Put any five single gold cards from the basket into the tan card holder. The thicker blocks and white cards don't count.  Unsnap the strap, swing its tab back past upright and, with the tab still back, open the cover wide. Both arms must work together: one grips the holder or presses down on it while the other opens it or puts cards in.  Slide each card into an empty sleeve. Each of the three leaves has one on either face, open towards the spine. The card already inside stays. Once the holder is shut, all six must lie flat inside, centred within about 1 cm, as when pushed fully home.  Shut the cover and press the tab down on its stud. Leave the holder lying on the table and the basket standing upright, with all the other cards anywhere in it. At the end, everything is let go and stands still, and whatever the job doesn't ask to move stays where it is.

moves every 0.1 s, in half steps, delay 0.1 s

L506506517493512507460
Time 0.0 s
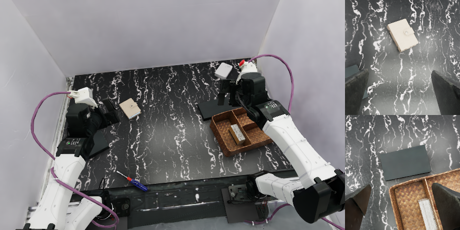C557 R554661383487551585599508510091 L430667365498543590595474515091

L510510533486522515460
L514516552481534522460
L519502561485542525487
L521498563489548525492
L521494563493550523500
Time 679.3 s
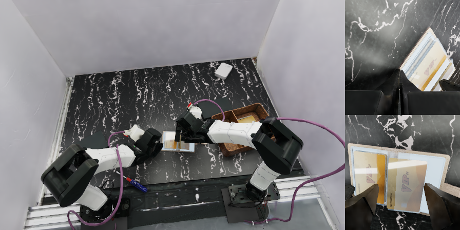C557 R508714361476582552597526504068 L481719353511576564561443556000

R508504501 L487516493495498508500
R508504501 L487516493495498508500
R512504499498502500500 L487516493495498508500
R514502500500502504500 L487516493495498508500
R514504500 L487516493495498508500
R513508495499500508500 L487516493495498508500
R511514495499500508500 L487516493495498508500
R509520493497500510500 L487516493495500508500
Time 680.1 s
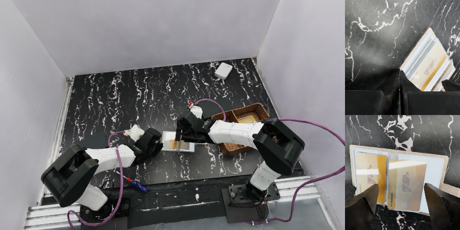C557 R509713361475581553596527504068 L481719353511576564561443556000

R505516492497498508500 L487516493495500508500
R503512494497498508500 L487516493495498508500
R503508494497498506500 L487516493495498508500
R503510492 L487516493495500508500
R505510490 L487516493495500508500
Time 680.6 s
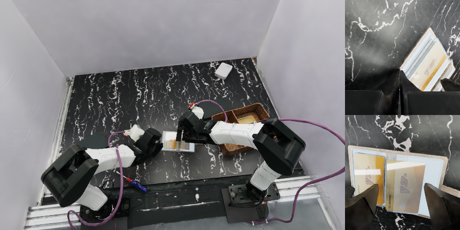C557 R509714361473581553596529504068 L481719353511576564561443556000

R505510490 L487516493495498508500
R507508493 L487516493495498508500
R502504496 L487516493495500508500
L487516493495500508500
L487516493495500508500
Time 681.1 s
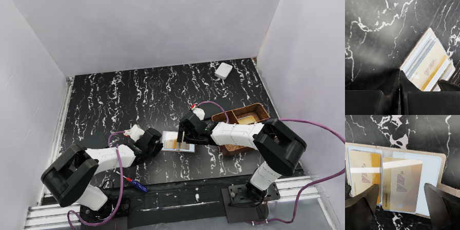C557 R510715360472581552595530504068 L481719353511576564561443556000

L487516493495498508500
L487516493495498508500
L487516493495498508500
R498502500 L487516493495498508500
R496502500 L487516493495498508500
R494502499 L487516493495498508500
R492502501 L487516493495498508500
R490502503 L487516493495500508500
R488502503 L487516494495498508500
R485502504 L487516493495500508500
R481502504 L487516493495500508500
R479502504 L487516493495498508500
R475502505 L487516493495498508500
R477500506 L487516493495498508500
R479500506 L487516493495500508500
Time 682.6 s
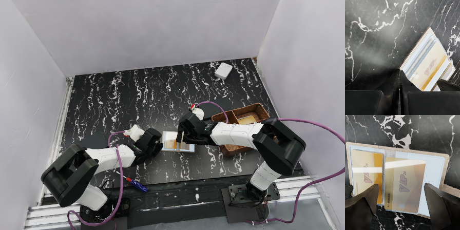C557 R509715360471581551595531504068 L481719353511576564561443556000

R483502504 L487516494495498508500
R485500504 L487516493495498508500
R485500504 L487516493495500508500
R485500504 L487516494495498508500
R485500504 L487516493495498508500
R487500505 L487516493495500508500
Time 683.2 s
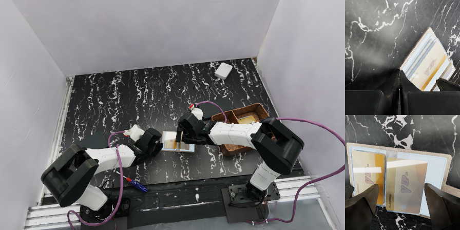C557 R508716360473581552596529504068 L481719353511576564561443556000

R487500505 L487516494495500508500
R487498505 L487516494495500508500
R487498505 L487516493495500508500
R487498505 L489516493495500508500
R487498505501500506500 L489516493495500508500
R487498505501500506500 L489516493495500508500
R487498505501500506500 L487516493495500508500
R488498503501500506500 L487516494495500508500
R488498503501498506500 L487516494495498508500
R488496503501498506500 L489516493495500508500
R485492504501498506500 L489516493495500508500
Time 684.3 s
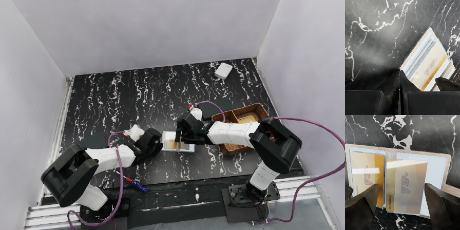C557 R508716360475582552596528503068 L481719353511576564561443556000

R485490504501498506500 L487516494495498508500
R483486504501498508500 L487516494495498508500
R483482504501498510500 L487516494495498508500
R483480504503498510500 L487516494495500508500
R483480504503498510500 L487516494495500508500
R483480504503498510500 L489516495495498508500
R483480504503498510500 L489516493495500508500
R483480504503498510500 L489516493495500508500
R483480504503498510500 L489516495495498508500
R485480504503500508500 L489516495495498508500
R485480504503500508500 L489516495495498508500
R485482504503500508500 L489516495495498508500
R485482504503498508500 L489516495495498508500
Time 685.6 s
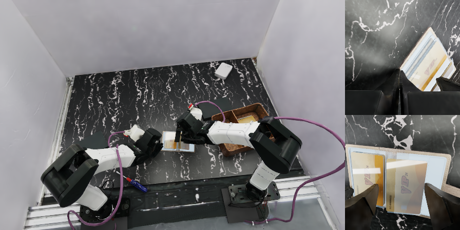C557 R508716361475582552596528502068 L481719353511576564561444556000

R487484505503498508500 L489516495495498508500
R487486505503498506500 L489516495495498508500
R490490503 L489516495495498508500
R492494503 L489516495495498508500
R492494503 L489516495495500508500
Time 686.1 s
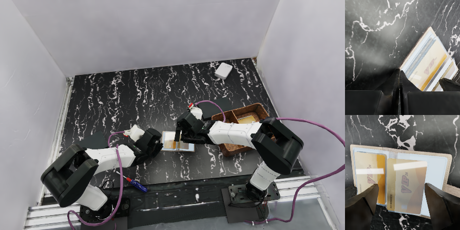C557 R507714361473581552595530502068 L480719353511576564561444556000

R492494503 L489516495495500508500
R492496503 L489516495495500508500
R494496503 L489516495495500506500
R494496503 L488516497495500506500
R494496503 L490516495495500506500
R494496501 L492516495495500506500
R496496502 L493514493495500506500
R496498502 L490516495495500506500
R496498502 L490516495495500506500
R496498502 L490516495495500506500
L492516495495500506500
L492516495495500506500
L492516495495500506500
L492516495495500506500
L492516495495500506500
L490516497495500506500
L490516497495500506500
L490516495495500506500
L492516495495500506500
R496490500 L492516495495500506500
R494482499500500504500 L492516495495500506500
R492472501499500506500 L492516495495500506500
R490466501499500510500 L492516495495500506500
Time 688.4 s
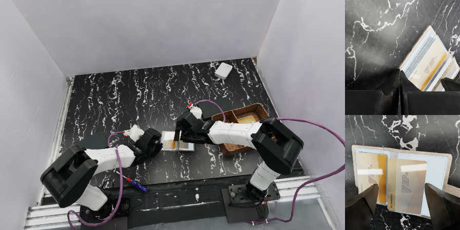C557 R507713361472580553595531504069 L480719353511576564561444556000

R488460499499500512500 L492516495495500506500
R488460499498500516500 L492516495495500506500
R490476495495500511500 L492516495495500506500
R499496492491502505500 L492516495495500506500
R509520491490502497500 L492516495495500506500
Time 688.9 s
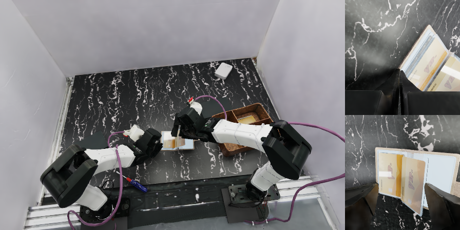C557 R500700363459572556589545508068 L480719353510576564561444556000

R536548486486506482500 L492516495495500506500
R559572478483508470500 L492516495495500506500
R567580477482508466500 L492516495495500506500
R569580477482508464500 L492516495495500506500
R567578477484508464500 L492516495495500506500
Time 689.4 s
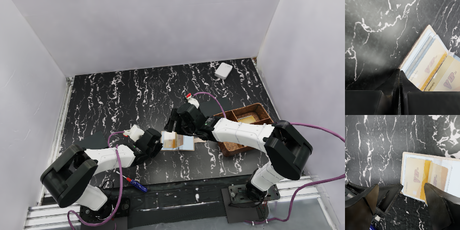C557 R496697364453568556585551510068 L480719353510576564561444556000

R565574477484508466500 L492516495495500506500
R555558478485506472500 L492516495495500506500
R540536484488504481500 L492516495495500506500
R526520487493500487500 L492516495495500506500
R515512490495500491500 L492516495495500506500
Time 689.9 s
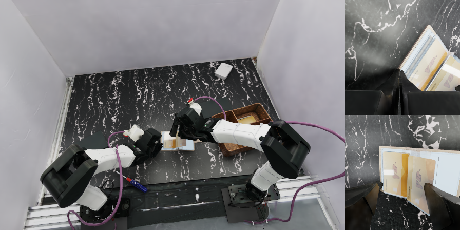C557 R502705362463576554591542504068 L480719353510576564561444556000

R509508495496500496500 L492516495495500506500
R504502496 L492516495495500506500
L492516495495500506500
R498496502 L492516495495500506500
R498496502 L492516495495500506500
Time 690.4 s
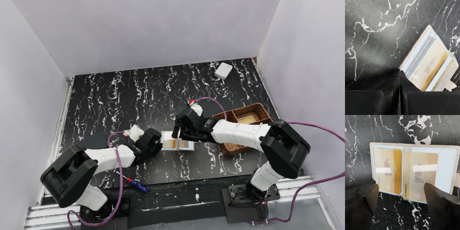C557 R504707360466578552592538503068 L480719353510576564561444556000

R496496502 L492516495495500506500
R496496502 L492516495495500506500
R496496502 L492516495495500506500
R496496502 L492516495495500506500
R496496502 L492516495495500506500
R496496502 L492516495495500506500
R504508500501494490510 L492516495495500506500
R510518499500492482510 L492516495495500506500
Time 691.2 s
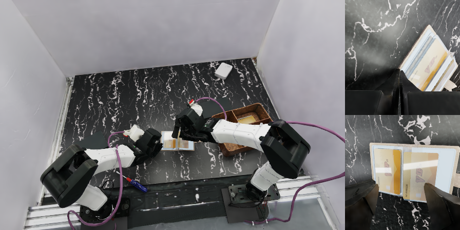C557 R504707361466578552592538503069 L480719353510576564561444556000

R512524499498492478508 L492516495495500506500
R512528499498494480500 L492516495495500506500
R508518503500496484500 L492516495495500506500
R503510506503498490500 L492516495495500506500
R499504508503500492500 L492516495495500506500
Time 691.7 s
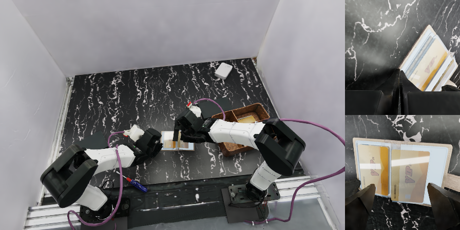C557 R507712359471582549595530507078 L480719353510576564561444556000

R499506508503500494500 L492516495495500506500
R499510508503500494500 L492516495495500506500
R497510508505500494500 L492516495495500506500
R497508508 L492516495495500506500
R495502508 L492516495495500506500
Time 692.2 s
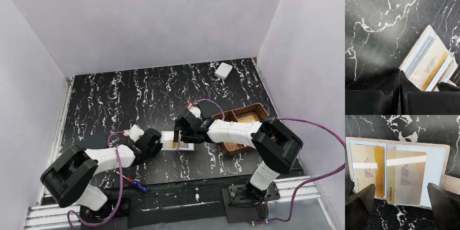C557 R508714360474583548596526507078 L480719353510576564561444556000

R495500510 L492516495495500506500
R495498510 L492516495495500506500
R495498510 L492516495495500506500
R495498508 L492516495495500506500
R495498508 L492516495495500506500
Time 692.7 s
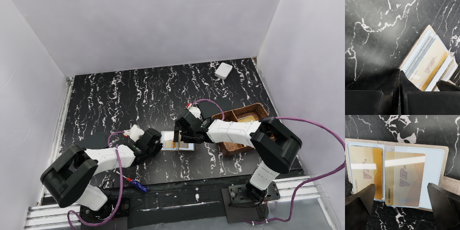C557 R508715360474583549596526507078 L480719353510576564561444556000

R495496506 L492516495495500506500
R494496503 L492516495495500506500
R494496501 L492516495495500506500
R494496501 L492516495495500506500
R494496499 L492516495495500506500
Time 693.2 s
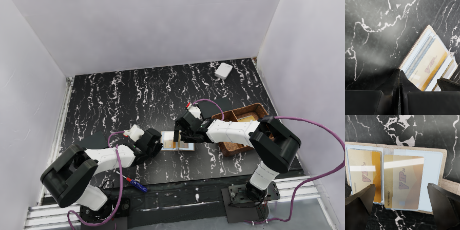C557 R508715361475583550597525507078 L480719353510576564561444556000

R494496499 L492516495495500506500
R494496499 L492516495495500506500
R496496500 L492516495495500506500
L492516495495500506500
L492516495495500506500
L492516495495500506500
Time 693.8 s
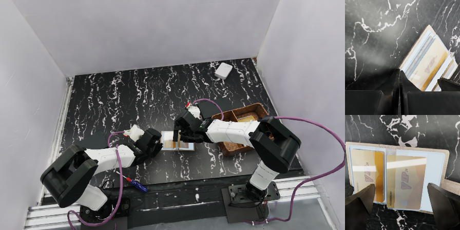C557 R507714361475582551596525507078 L480719353510576564561444556000

R500502498 L492516495495500506500
R500504498 L492516495495500506500
R500506498 L492516495495500506500
R500508498 L492516495495500506500
R500508498 L492516495495500506500
R500508498 L492516495495500506500
R502508498 L492516495495500506500
R502508498 L492516495495500506500
R502506498 L492516495495500506500
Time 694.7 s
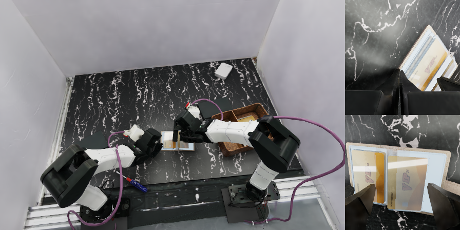C557 R507715361474582551596526507078 L480719353510576564561444556000

R502506496 L492516495495500506500
R504506496 L492516495495500506500
R504506496 L492516495495500506500
R504506496 L492516495495500506500
R504506496 L492516495495500506500
R505506494 L492516495495500506500
R504506496 L492516495495500506500
R504504496 L492516495495500506500
L492516495495500506500
L492516495495500506500
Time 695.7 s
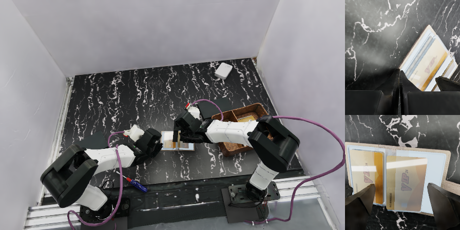C557 R507715361474582551596525507078 L480719353510576564561444556000

L492516495495500506500
R496500500 L492516495495500506500
R492500499 L492516495495500506500
R488500499 L492516495495500506500
R484498500 L492516495495500506500
R480496502500500504500 L492516495495500506500
R476492501497500506500 L492516495495500506500
R472488501497500510500 L492516495495500506500
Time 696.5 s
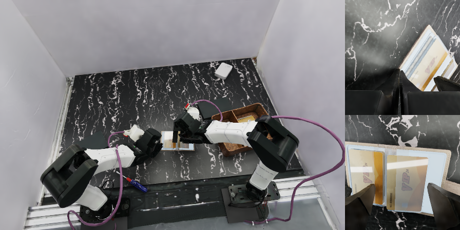C557 R507716361476582551597524508078 L480719353510576564561444556000

R468484500497500512500 L492516495495500506500
R468482500496500516500 L492516495495500506500
R466476500498500518500 L492516495495500506500
R466472502498500522500 L492516495495500506500
R466468502499500524500 L492516495495500506500
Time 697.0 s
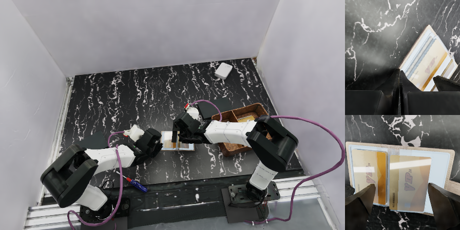C557 R506716361475582551596526507078 L480719353510576564561444556000

R468470502500500522500 L492516495495500506500
R468470502500500522500 L492516495495500506500
R468470502500500522500 L492516495495500506500
R468470502500500522500 L492516495495500506500
R468470502500498522500 L492516495495500506500
R468470502500498522500 L492516495495500506500
R468470502500498520500 L492516495495500506500
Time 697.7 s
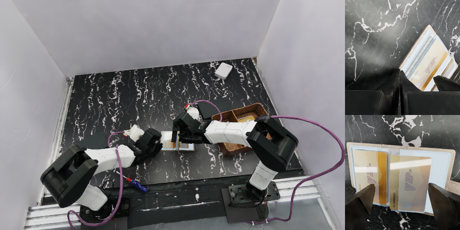C557 R506716361474582551596527506078 L480719353510576564561444556000

R470472503500498518500 L492516495495500506500
R470474503500498516500 L492516495495500506500
R472476503500496514500 L492516495495500506500
R476480501501496512500 L492516495495500506500
R476480501501496512500 L492516495495500506500
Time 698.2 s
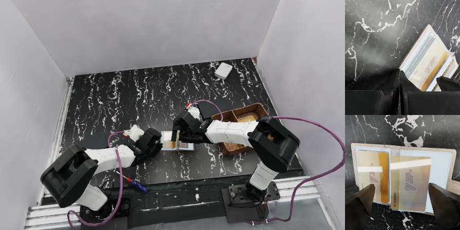C557 R505715361472582551595530505079 L480719353510576564561444556000

R476482501503496510500 L492516495495500506500
R476482501503496510500 L492516495495500506500
R476482501503496510500 L492516495495500506500
R476482501503496510500 L492516495495500506500
R476482501503496510500 L492516495495500506500
R476484501503496510500 L492516495495500506500
R476484501503496510500 L492516495495500506500
R476484501503496510500 L492516495495500506500
R476484501503496510500 L492516495495500506500
R476484501503496510500 L492516495495500506500
R476476501503496512500 L492516495495500506500
R476470501503496512500 L492516495495500506500
R476464501502496514500 L492516495495500506500
R476458501502496514500 L492516495495500506500
R473454503502496516500 L492516495495500506500
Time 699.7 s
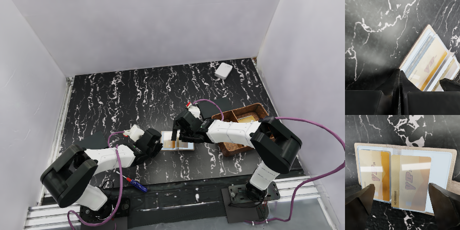C557 R505712361470581551595532505079 L480719353510576564561444556000

R473452503502496518500 L492516495495500506500
R470450503500498520500 L492516495495500506500
R468450502500498522500 L492516495495500506500
R465450504499498524500 L492516495495500506500
R463452504499498524500 L492516495495500506500
